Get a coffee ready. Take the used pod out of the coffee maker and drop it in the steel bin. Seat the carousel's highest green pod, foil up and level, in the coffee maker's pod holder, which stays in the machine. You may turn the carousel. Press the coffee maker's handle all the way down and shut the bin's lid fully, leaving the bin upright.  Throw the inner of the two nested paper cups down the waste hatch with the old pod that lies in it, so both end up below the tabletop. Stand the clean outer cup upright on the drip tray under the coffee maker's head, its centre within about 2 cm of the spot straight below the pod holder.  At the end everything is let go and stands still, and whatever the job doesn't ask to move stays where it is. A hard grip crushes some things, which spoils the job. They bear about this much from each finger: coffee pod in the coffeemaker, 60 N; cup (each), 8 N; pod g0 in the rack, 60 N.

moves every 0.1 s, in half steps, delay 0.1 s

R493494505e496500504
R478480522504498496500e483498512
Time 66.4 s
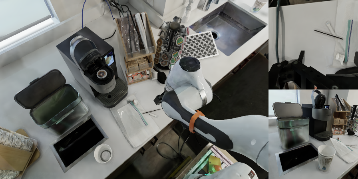C563 R539705339494599508415499447085e596607232

R449460543509494495500e465494529
R415436568513490491500e443494546
R378420586515488490500e423494568
R346412593515486490500e409498587
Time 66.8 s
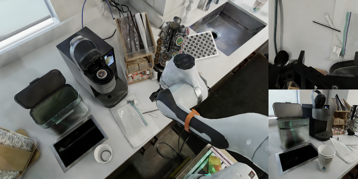C563 R530699344494599513418502443085e593607235

R318412590513482491500e401504604
R296414581511482495500e397514616
R286416570506482501500e403522623
R287418558503482506500e409530623
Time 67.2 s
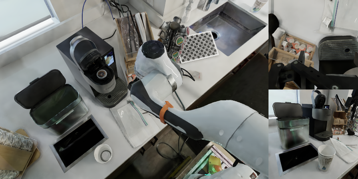C563 R502685354493597522424509435085e581607245

R300418548501484512500e419536620
R323422540499486514500e432540612
R354426533496490516500e445540601
R390436529494494516500e461536586
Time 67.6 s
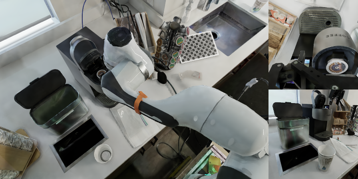C563 R472674357483596524431506428085e570610259

R431452527493498511500e473530566
R464470520493500505500e481522544
R486482515
R495490508
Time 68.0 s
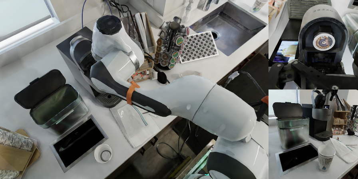C563 R460668360476595522433500426085e566614267

R498492504
R500492500
R500492500
R500494500
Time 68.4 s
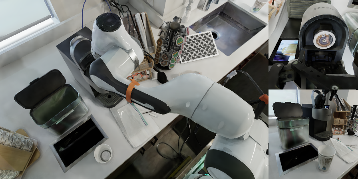C563 R460667361476595521433499426085e566614268

R500496502
hold
hold
hold
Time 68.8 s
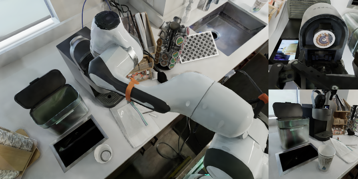C563 R460666361477595520433499426085e565615269

hold
hold
hold
R500518502502500500485
R499538506502500500485
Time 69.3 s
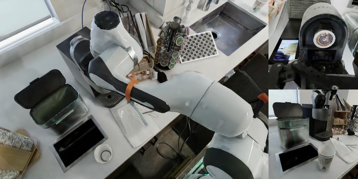C563 R460667361477595520433499426084e565615269

R497554508502502500487
R495558510
R493552511
R493542509
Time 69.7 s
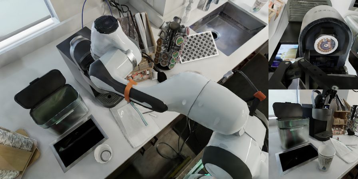C563 R460672361479596519432500426069e565616270

R493532509
R493526509
R493524509
R493520507
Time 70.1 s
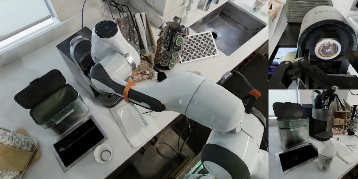C563 R459678362479596519432500427069e564616272

R493520507
R493520507
R493518507
R493514505
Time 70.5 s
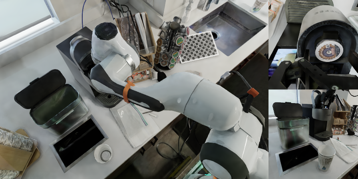C563 R459680363479596519432500427069e564617272

R495510506
R496508504
R496506504
R500504502
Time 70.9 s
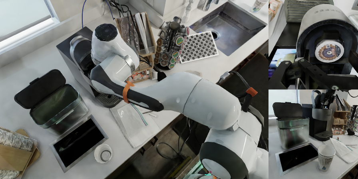C563 R458681363478596520432500427069e564617273

hold
R506498501
R508496501
R506496499
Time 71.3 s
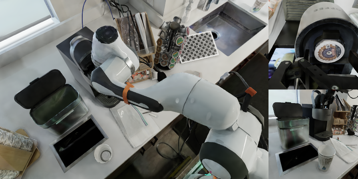C563 R457682364477595521432500427069e564617272

R504496498
hold
hold
hold
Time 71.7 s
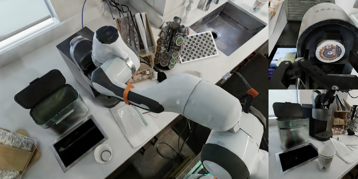C563 R458681364477595522432500427069e564616272

hold
hold
R498500500498500500460
R498500500498500500460
R498500500498500500460
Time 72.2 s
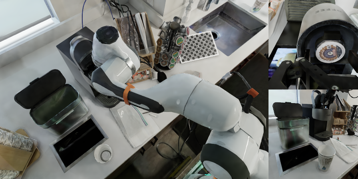C563 R458681364477595522432500427063e564616272

R498500500498500500460
R498502500498500500460
R498502500498500500460
R498502500498500500460
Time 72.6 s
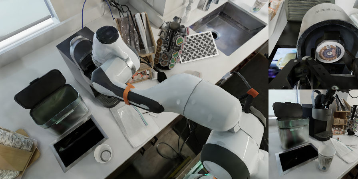C563 R458681364477595522432500427050e564616272

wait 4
R498492500
R498484500
R500462498
R500444498
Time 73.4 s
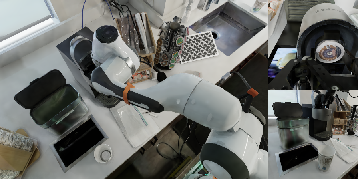C563 R458681364478595521432500427050e564616272

R502426496
R503418494
R493426475
R482438456
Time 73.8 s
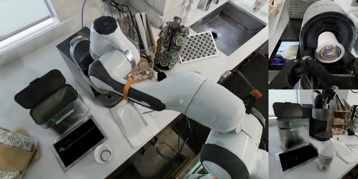C563 R458671364478595521431500427050e564616271

R462460424
R448476398
R441490389
R443500392502500500490
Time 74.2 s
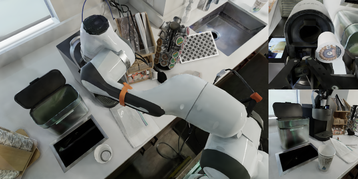C563 R451666354477595520432498427050e562616269

R442520418508498501490
R440536441512496503490
R428552472515494510490
R416564491517494514490
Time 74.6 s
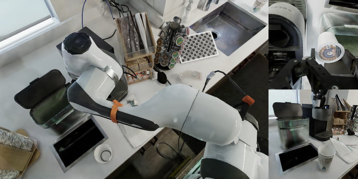C563 R442668341476595519433498426050e560616266

R409572503516492516490
R403574506516492518490
R399572506516490518490
R397570503516490518490
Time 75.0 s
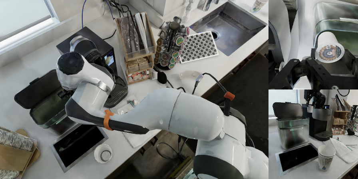C563 R427679339469592525436499423050e555619270

R407560504516492518490
R417548505514492516490
R435530507513494513490
R447516511511494511490
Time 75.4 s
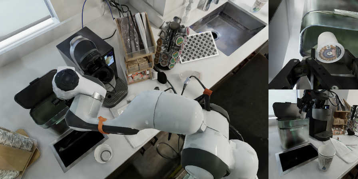C563 R415691338463588528439500421050e549624274

R461502510509496511490
R471494511507498509490
R479490510507498509490
R483488508505498507490
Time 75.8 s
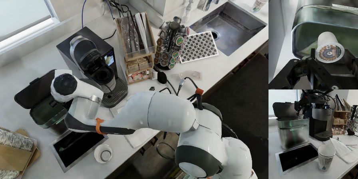C563 R410694338460587529440500420050e546627276

R487486507505498507490
R487488507506498505490
R489488505506498505490
R489488505506498505490
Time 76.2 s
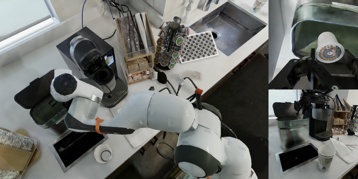C563 R410694339460586530440500420050e546627276

R491490505506498505490
R496494504
hold
hold
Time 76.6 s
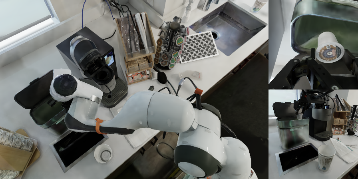C563 R409692339458585531441500419050e546627276

hold
hold
hold
R502502498498500500514
R502502498498500500513
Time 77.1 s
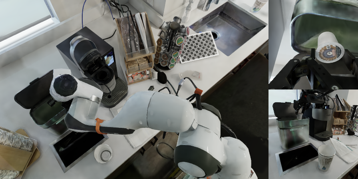C563 R408692340457585532441500419050e546627276

R502502498500500500513
R502502498500500500507
hold
hold
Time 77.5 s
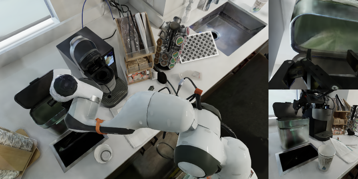C563 R408692339457585532441500419063e546628276

hold
hold
hold
hold
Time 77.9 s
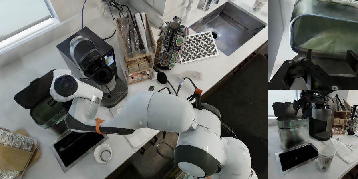C563 R408693339457585532441500419062e546627276

hold
R502470500
R502440502
R499408512507502509460
R498388520510502515460
R497382528516502522460
R494384534517502526460
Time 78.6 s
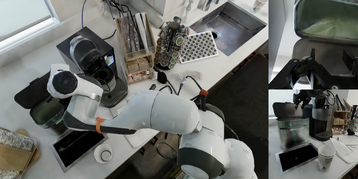C563 R407680342452580536440500420046e548625274

R486404543516502522465
R479422546514502518475
R465444551509502509484
R452456555506502505493
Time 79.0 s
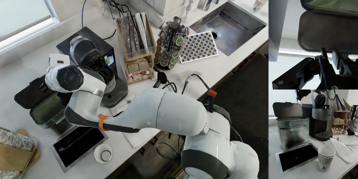C563 R406665347444571542440500420010e549624273

R437476560
R431496561
R431510563
R433518563
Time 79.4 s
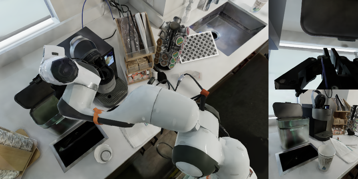C563 R400660354443569545438499421006e544630277

R439524560
R448528555
R459536546
R468544537
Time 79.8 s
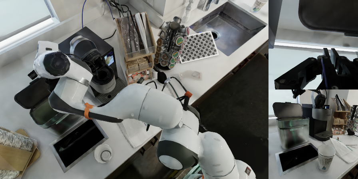C563 R392663360442569544438499421006e535641281

R479548532
R485550527
R490550523
R490548521
